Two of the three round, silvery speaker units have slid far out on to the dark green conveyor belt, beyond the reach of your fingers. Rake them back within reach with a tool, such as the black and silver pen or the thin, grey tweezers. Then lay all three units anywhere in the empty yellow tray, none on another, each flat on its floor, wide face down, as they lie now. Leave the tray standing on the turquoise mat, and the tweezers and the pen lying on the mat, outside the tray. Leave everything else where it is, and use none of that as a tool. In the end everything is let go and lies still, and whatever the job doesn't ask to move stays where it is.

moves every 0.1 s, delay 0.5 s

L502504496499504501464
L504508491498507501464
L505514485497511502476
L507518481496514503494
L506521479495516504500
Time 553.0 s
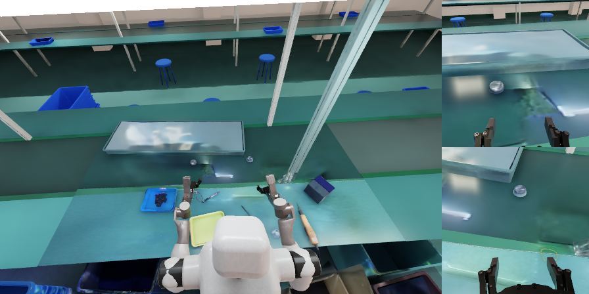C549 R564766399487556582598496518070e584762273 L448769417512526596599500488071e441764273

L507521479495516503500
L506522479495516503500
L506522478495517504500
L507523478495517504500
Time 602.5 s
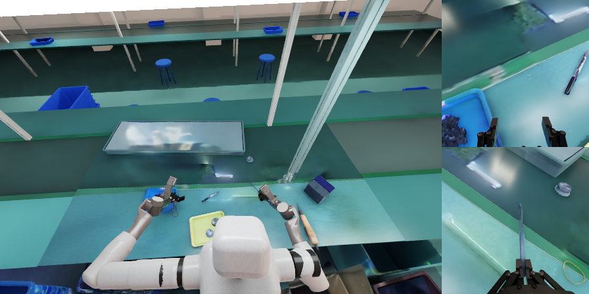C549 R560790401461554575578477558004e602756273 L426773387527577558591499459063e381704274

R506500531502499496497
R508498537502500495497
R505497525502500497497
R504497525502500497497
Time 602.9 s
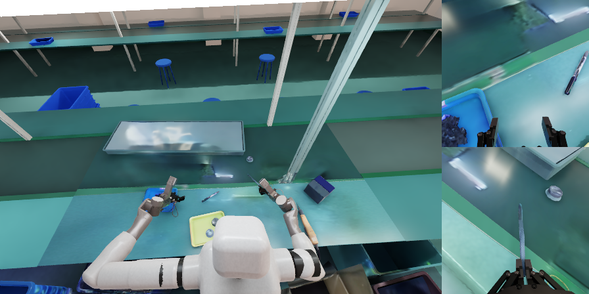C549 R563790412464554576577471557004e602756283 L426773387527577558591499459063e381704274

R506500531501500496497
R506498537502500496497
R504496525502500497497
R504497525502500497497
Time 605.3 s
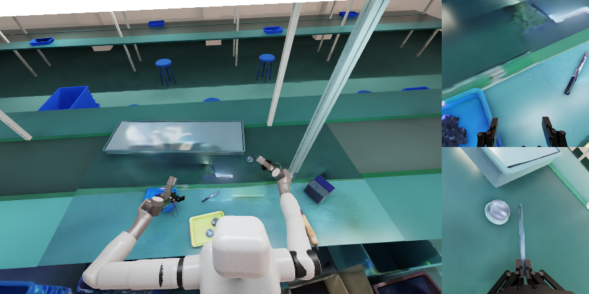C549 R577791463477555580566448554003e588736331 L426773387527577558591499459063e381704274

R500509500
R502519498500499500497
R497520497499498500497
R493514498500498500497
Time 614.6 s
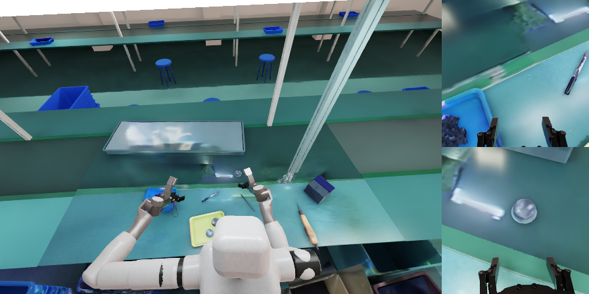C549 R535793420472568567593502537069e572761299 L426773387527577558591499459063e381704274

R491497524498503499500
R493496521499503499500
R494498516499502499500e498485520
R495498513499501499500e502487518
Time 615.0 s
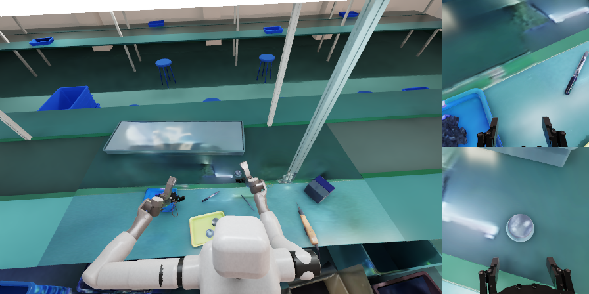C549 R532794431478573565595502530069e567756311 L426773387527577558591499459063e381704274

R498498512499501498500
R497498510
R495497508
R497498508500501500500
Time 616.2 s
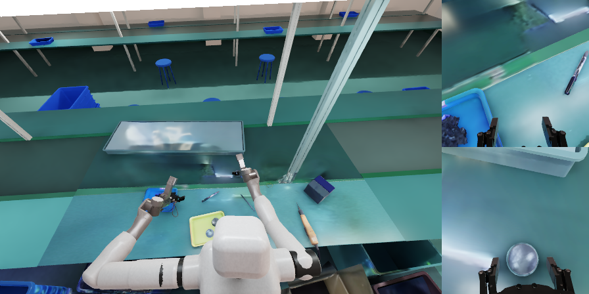C549 R527796445484578561597502523069e561742329 L426773387527577558591499459063e381704274

R499508507
R498508506
R497504504
R498503502
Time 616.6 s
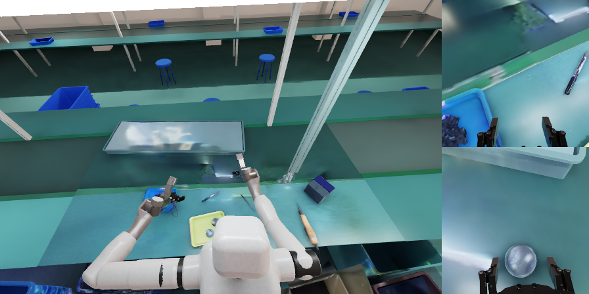C549 R528796446485578561597501523069e561742329 L426773387527577558591499459063e381704274

R498505501
R498506500e505497503
R498506500e505497504
R502505502
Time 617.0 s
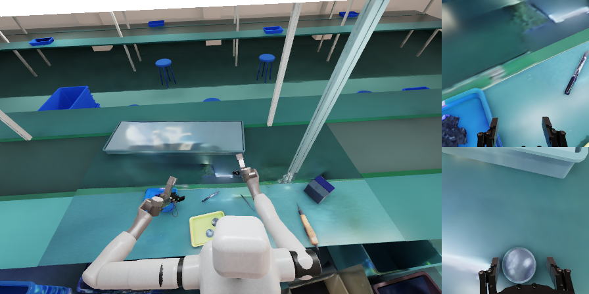C549 R528799448485578561597500523069e561740331 L426773387527577558591499459063e381704274

R501503501
hold
R498499500
R498499500
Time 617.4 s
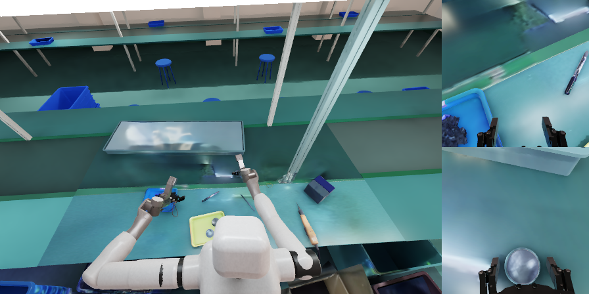C549 R527801448485578561597501523069e561739332 L426773387527577558591499459063e381704274

R498499500
R499499500
hold
hold
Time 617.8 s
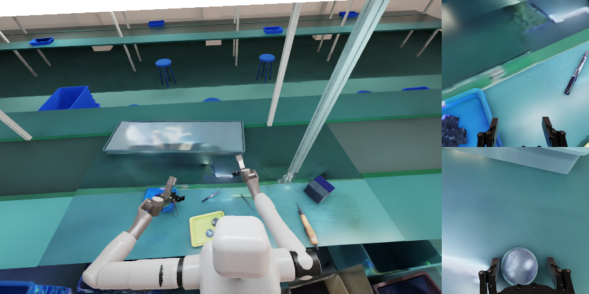C549 R528802448485578561597500523069e562738333 L426773387527577558591499459063e381704274

R500501500500501500460
R500500500500501500460
R499500500500500501460
R503500499500500500460
R504500499500501500460
R503499500500501500460
R502488500
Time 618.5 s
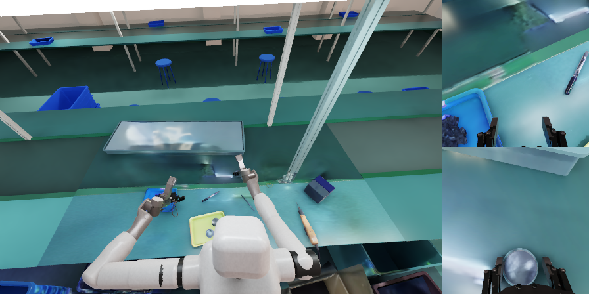C549 R527801449485577562597500523052e562739333 L426773387527577558591499459063e381704274

R501476501
R496468495501498500490
R491469486501496500490
R486481478501494500490
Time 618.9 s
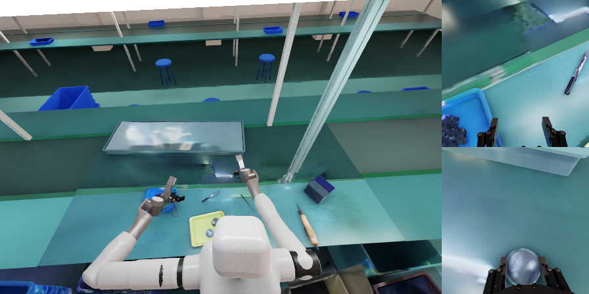C549 R527801448485577561597501523046e562739332 L426773387527577558591499459063e381704274

R483494472500492500490e516514487
R482501468500492500490e517514486
R485501470501492498490
R482502469500492499490
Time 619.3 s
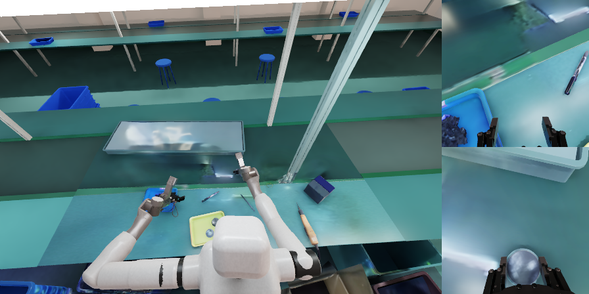C549 R526792446484578561597501525046e563741331 L426773387527577558591499459063e381704274

R481501468500492500490
R489501480500495500490
R490501481500495500490e512503495
R486500475500493500490e514504494
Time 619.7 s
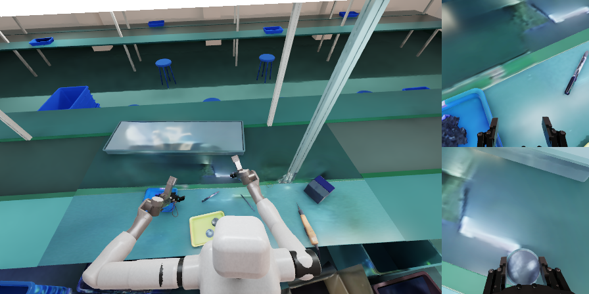C549 R518789435477578559594501535046e568746325 L426773387527577558591499459063e381704274

R483501470501491499490
R490501481501495499490
R490501480500495499490
R486500475500494500490
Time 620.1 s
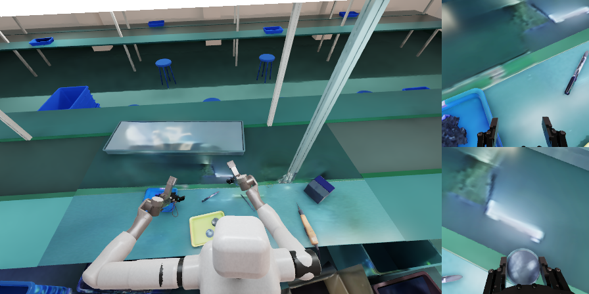C549 R511789424471578556590501544046e571750320 L426773387527577558591499459063e381704274

R481500469500492500490
R489501480500495500490e511499500
R489501481500495500490e511498502
R488499478501493498490
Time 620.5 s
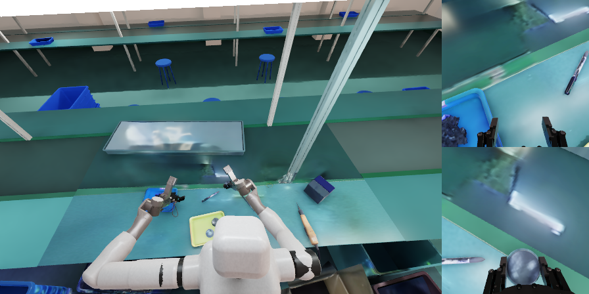C549 R505789416466578554585501552046e574752318 L426773387527577558591499459063e381704274

R481498470501492499490
R488500481501495500490
R489501481500495500490
R487500476500493500490e508498501
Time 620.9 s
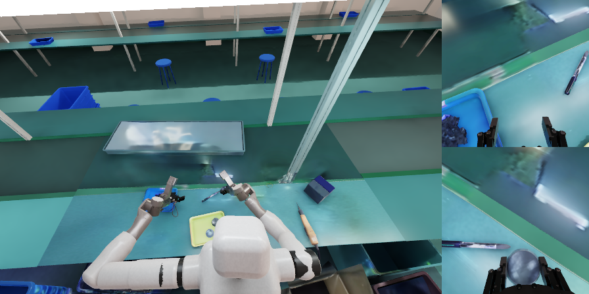C549 R498789405461578549580502560046e577753315 L426773387527577558591499459063e381704274

R481500469500492500490e508498502
R491500484501495499490
R489498483501495500490
R485498477501494500490
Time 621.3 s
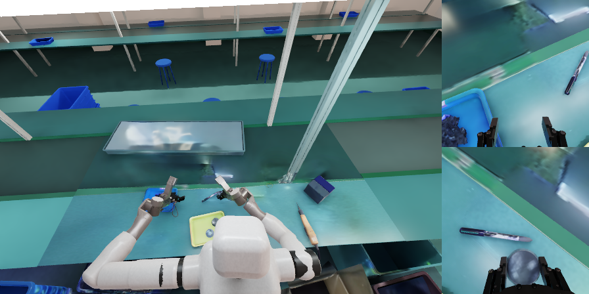C549 R492789396457578546574501567046e578754314 L426773387527577558591499459063e381704274

R480499469501492500490
R488500480501495500490e504496505
R488500481500495500490e504495508
R487499478501493499490
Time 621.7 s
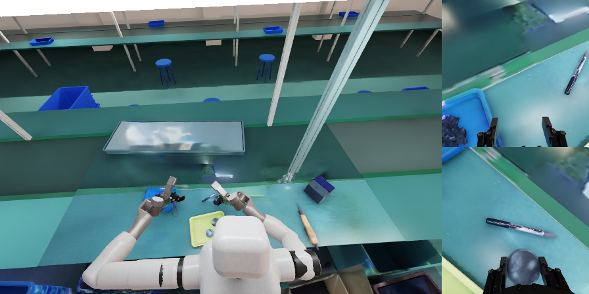C549 R485789386453578542567501574046e580753314 L426773387527577558591499459063e381704274

R481498471501491500490
R487498482501495500490
R487498483501495500490
R484499475501493500490e498495509
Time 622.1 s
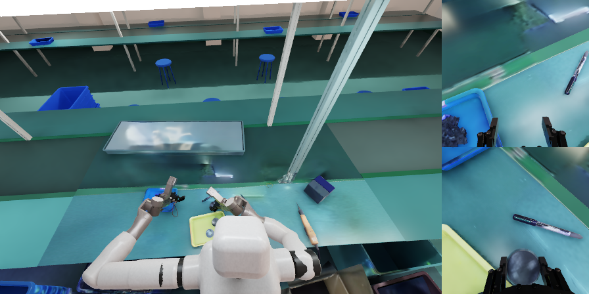C549 R479790376449578537561502579046e581753314 L426773387527577558591499459063e381704274

R480499468500491500490e497493511
R489498484501495499490
R488498484501495500490
R483498476501493500490
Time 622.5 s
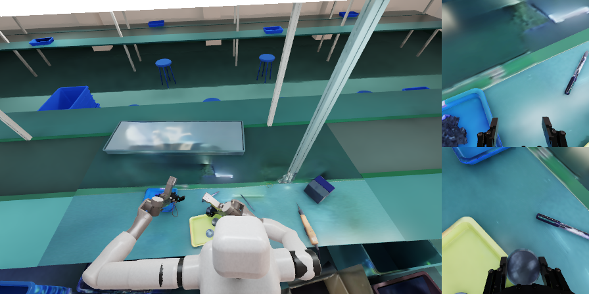C549 R473789367446578533553501585046e580753315 L426773387527577558591499459063e381704274

R481498472501492500490e492494510
R488498483501495500490e497492512
R493505491501497500490
R493511492501498500490
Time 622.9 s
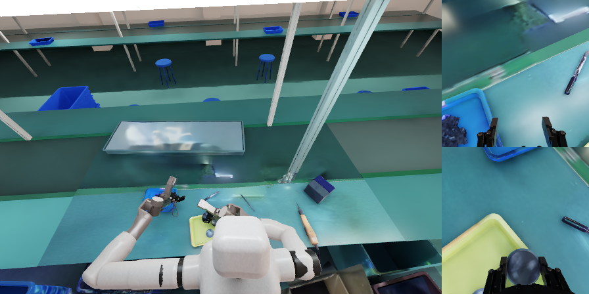C549 R467790358444578528546501589046e579751317 L426773387527577558591499459063e381704274

R494514491501497500490
R495510493e500493509
R499509499e501492511
R501508504
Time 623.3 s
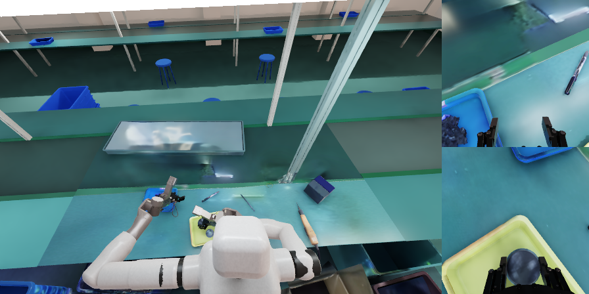C549 R461790348442578523537501593046e577750320 L426773387527577558591499459063e381704274

R501508504
R501507502
R501507502
R501508502e501495506
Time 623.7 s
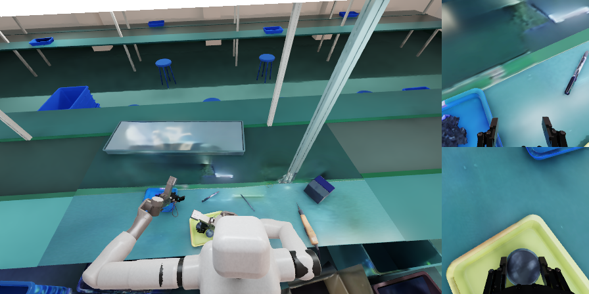C549 R458795344440577521534501594046e576749322 L426773387527577558591499459063e381704274

R501507502e500495507
R501503504501500499514
R501500504500500500514
R500499503500500500512
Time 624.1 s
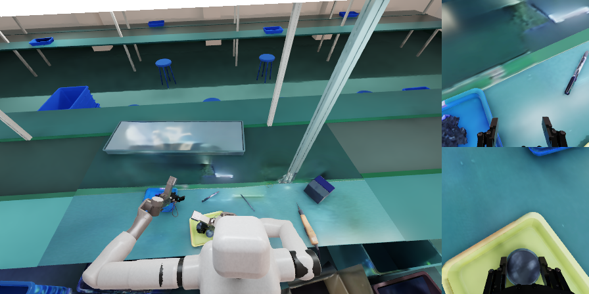C549 R458798344440577521534501594046e577748323 L426773387527577558591499459063e381704274

R501500503
R501500503
hold
hold
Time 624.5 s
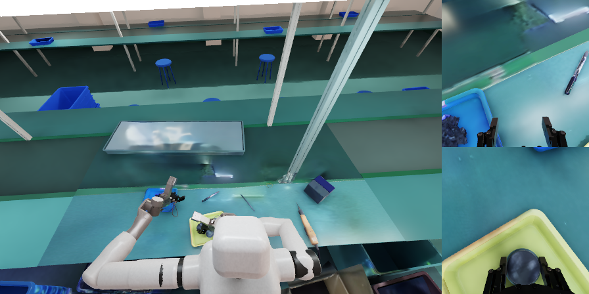C549 R458800344441578521534501594046e577747324 L426773387527577558591499459063e381704274

hold
hold
hold
hold
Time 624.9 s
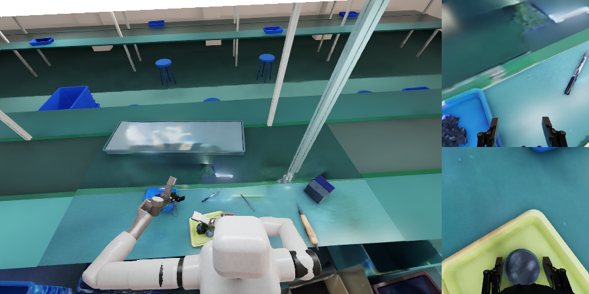C549 R458800345440578521534501594058e577746325 L426773387527577558591499459063e381704274

R500490500
R500479500
R507469504501502501500
R516467507501503501500
R525477510500504501500e523492504
R530485512500505501500e528489504
R532490514501505500500
R530490513500505500500
R532490513500505500500
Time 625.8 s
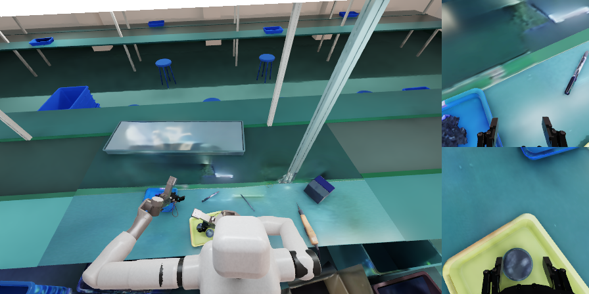C549 R461791346441578522535500593058e579746325 L426773387527577558591499459063e381704274

R531491512500505500500e528485501
R531492512500505500500e528482502
R532490514501505500500
R531490513500505500500
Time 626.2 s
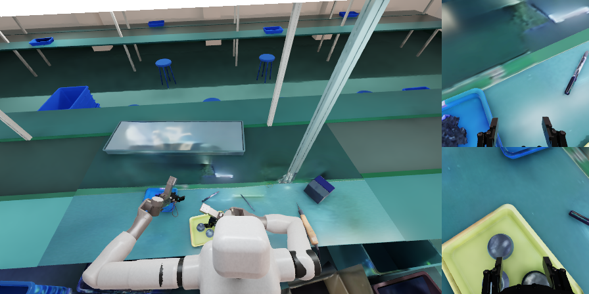C549 R471785350442577526541500591058e588743325 L426773387527577558591499459063e381704274

R528491512500504500500
R524493510501504500500e521484498
R520493509501503500500e517484500
R516495506500502499500
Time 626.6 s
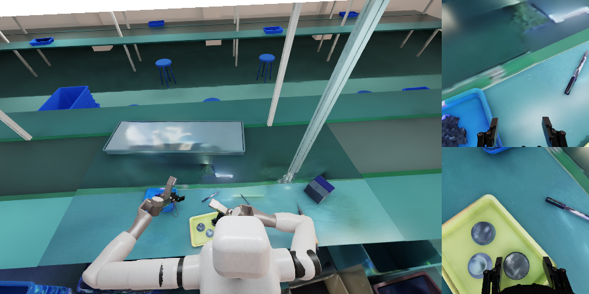C549 R485781355444578530548501588058e600737324 L426773387527577558591499459063e381704274

R512496505
R509496504500502500500
R508497503
R507498502e508489501
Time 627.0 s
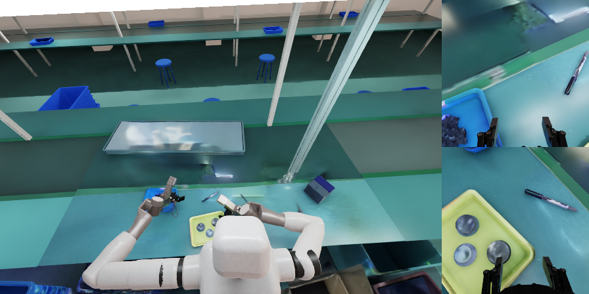C549 R496778359446577533553501585058e609732321 L426773387527577558591499459063e381704274

R507498502500501500500e508488502
R507498503
R506498502501501500500
R504499501
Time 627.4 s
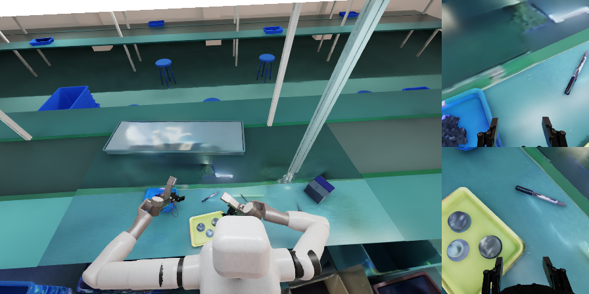C549 R501777361448578534555500583058e613730321 L426773387527577558591499459063e381704274

hold
hold
hold
hold
